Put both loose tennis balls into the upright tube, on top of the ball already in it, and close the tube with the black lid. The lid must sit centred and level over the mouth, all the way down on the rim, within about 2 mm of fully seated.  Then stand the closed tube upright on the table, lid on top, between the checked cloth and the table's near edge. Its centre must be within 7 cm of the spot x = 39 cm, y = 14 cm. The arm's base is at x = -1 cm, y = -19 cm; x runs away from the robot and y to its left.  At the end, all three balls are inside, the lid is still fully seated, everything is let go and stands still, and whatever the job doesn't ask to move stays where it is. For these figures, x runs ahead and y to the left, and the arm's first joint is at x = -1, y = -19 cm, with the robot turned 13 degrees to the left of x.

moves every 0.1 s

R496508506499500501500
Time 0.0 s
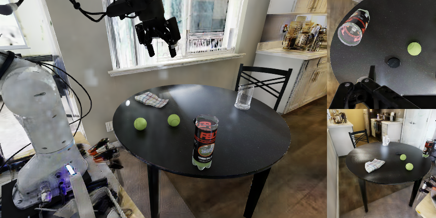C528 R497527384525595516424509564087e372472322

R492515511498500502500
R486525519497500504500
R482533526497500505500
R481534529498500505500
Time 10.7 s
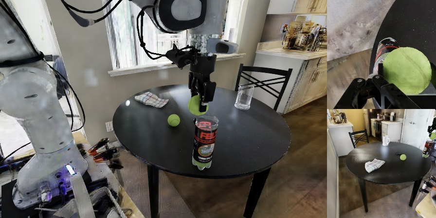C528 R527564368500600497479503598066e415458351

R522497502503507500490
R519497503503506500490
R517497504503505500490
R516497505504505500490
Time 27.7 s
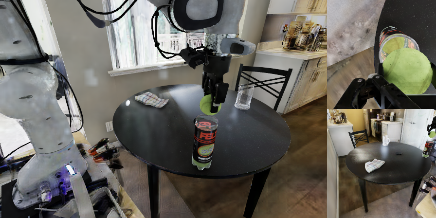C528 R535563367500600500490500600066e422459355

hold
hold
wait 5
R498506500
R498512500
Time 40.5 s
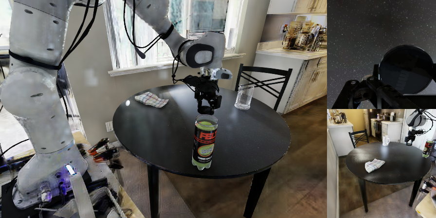C528 R547595418501600503447498585077e448473378

R478451443497499502490
R478447436497499502490
R478442430497500501490
R480455447
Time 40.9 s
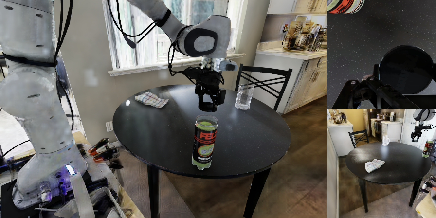C528 R544582402501600502447499584077e440467370

R480459452
R480462454497499501490
R482466453497500502490
R484468452497502502490
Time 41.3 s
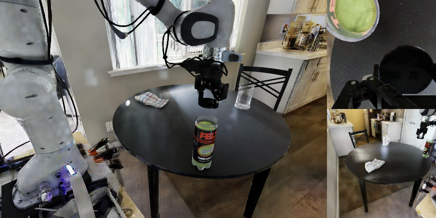C528 R541573391501600503447498585077e432462363

R486475460497511502490
R487481468497518501490
R488486475497524501490
R489488478497527502490
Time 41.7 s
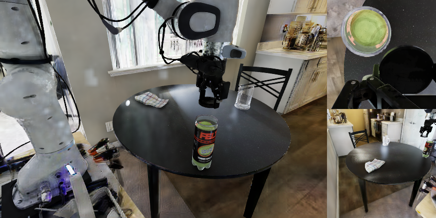C528 R539569384501600503460497592077e428461360

R490489479496529502490
R491489478496529502490
R491489477496530502490
R491489477497530502490
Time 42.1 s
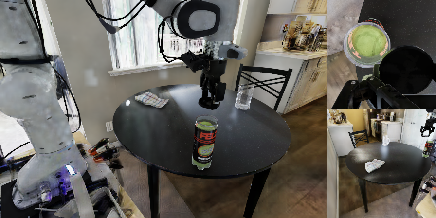C528 R539568381501600503487497599077e427460359

R491490477497530502490
R491490478497530502490
R490491479497530502490
R490491479497530502490
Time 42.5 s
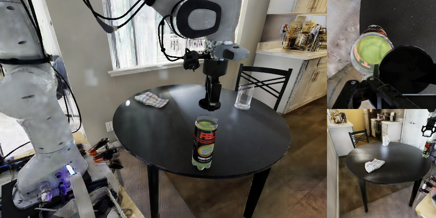C528 R538568378501600503515497599077e426460358

R490492480496530502490
R491492479496530502490
R491493480496530502490
R491493480497530501490
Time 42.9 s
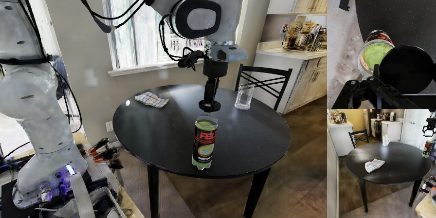C528 R537568375501600503542497591077e426460357

R491493480497530501490
R492493480497531501490
R493493481497531501490
R493494482497530501490
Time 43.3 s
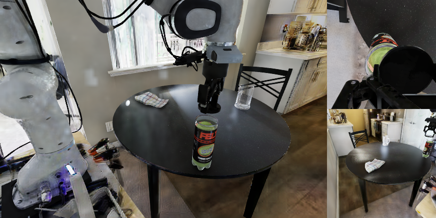C528 R536568372500600503566498575077e425460356

R494495483497530501490
R494495484497530501490
R495497484497523500490
R495498484497517500490
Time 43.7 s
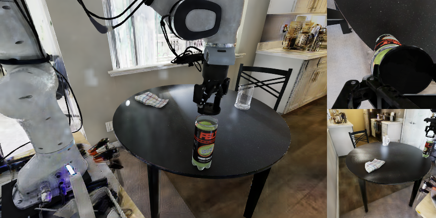C528 R536569370499600503582499557077e425460356

R495500483497511500490
R496500483497509499490
R497499485497507499490
R497497488497505499490
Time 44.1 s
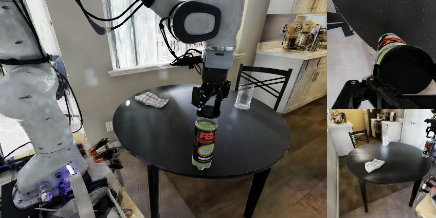C528 R535571368499600503586499552077e425460356

R498495490497504499490
R498494490497504499490
R499494490497503499490
R498494490497503499490
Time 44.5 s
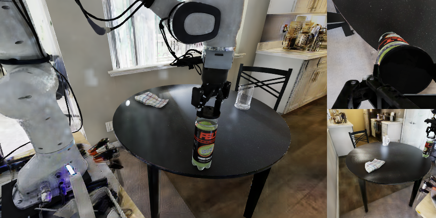C528 R535570367499600502586500551077e425460356

R498494492497503499490
R498495495
R498497498
hold
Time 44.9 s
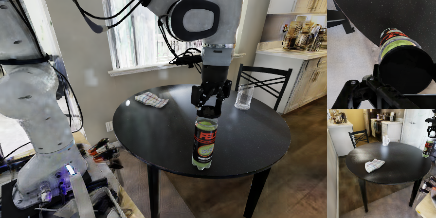C528 R535569366501600500587500548077e423459355

hold
hold
hold
hold
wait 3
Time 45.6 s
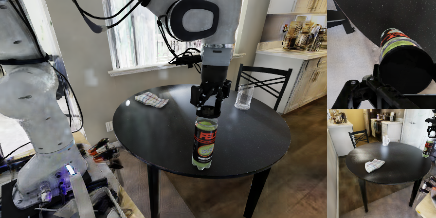C528 R534569366500600500587500549077e423459355

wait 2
R501503500
R501505500
R501505500
R501504500
R501503500
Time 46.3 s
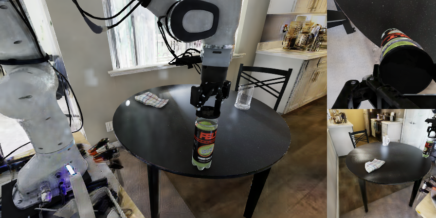C528 R534570366500600500587500549077e423459355

R501503500
R501502500
R502502500
hold
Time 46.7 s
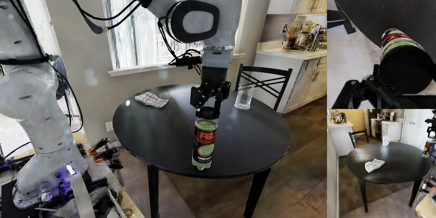C528 R534570366500600499587501549077e423459355

hold
R502500500
R502499501
hold
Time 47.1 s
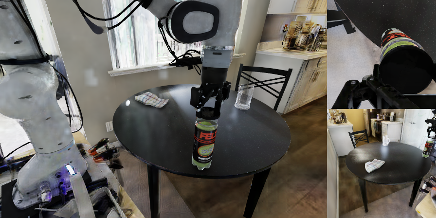C528 R534570366500600499587500549077e424459355

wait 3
R500506502
R499512502
R499513502
R498514502
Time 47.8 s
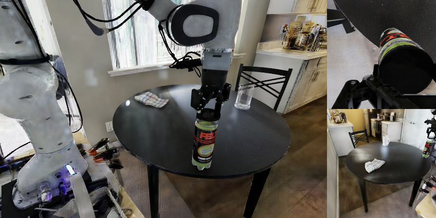C528 R535572366500600499587500549077e425460356

R498514503
R497510503
R497509503
R497509502
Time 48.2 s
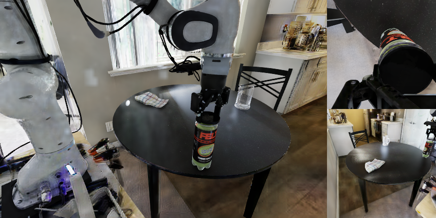C528 R535575366500600498587501549077e426460356

R497510502
R497511502
R497510502
R498509503
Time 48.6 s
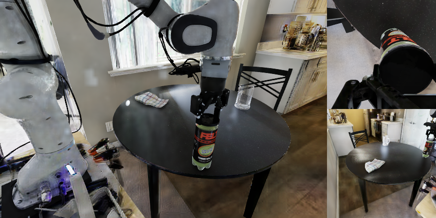C528 R535577366500600498587501549077e427460357

R497507503
R497506503
R498504503
R498504503
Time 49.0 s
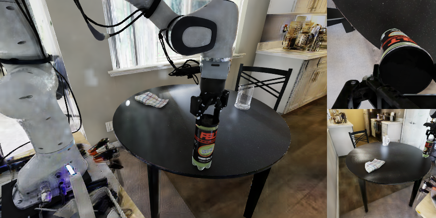C528 R535578366500600498587501549077e427460357

R498504502
R498503502
R498503501
R498503500
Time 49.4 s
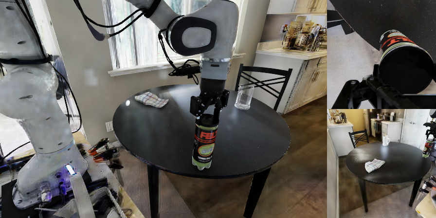C528 R535578367501600499588500548077e427460357

R498503500
R498503500
R498503500
R498503500
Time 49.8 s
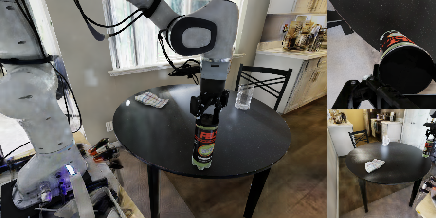C528 R535578367501600500588500548077e427460357

R498503500
R498503499
R498503499
R498503499500499501514
R498503499500499501510
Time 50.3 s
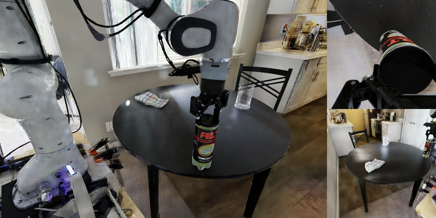C528 R535578367500600500587500549079e427460357

R498503499500499501510
R499502499500500500506
R502497500
R504493500
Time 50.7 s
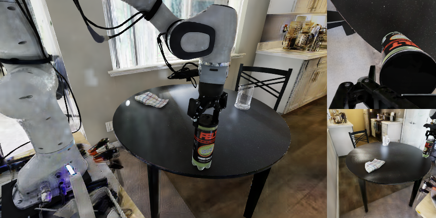C528 R534581366499600500587501549087e428460357

R503493500
R502493500
R502493500
R500495500
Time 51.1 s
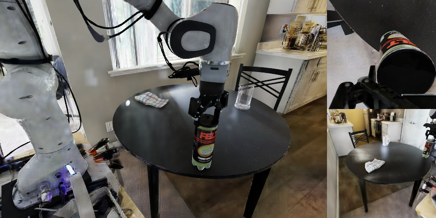C528 R535579367500600500587500549087e428460357

R499496500
R499490497505502504500
R499483494510504506500
R499483492516507509500
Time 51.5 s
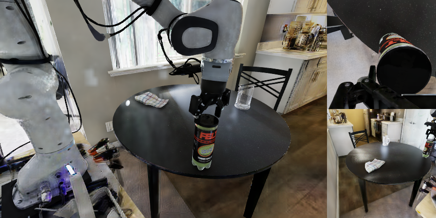C528 R535577366498600506589498546087e427460356

R500487490519508509500
R500494490521509510500
R502500490521509510500
R503505490521509510500
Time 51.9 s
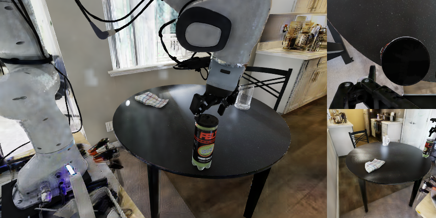C528 R534572363493595529593496536087e429461354

R505509490521509510500
R505511490521509511500
R505512490521509511500
R504513491521509510500
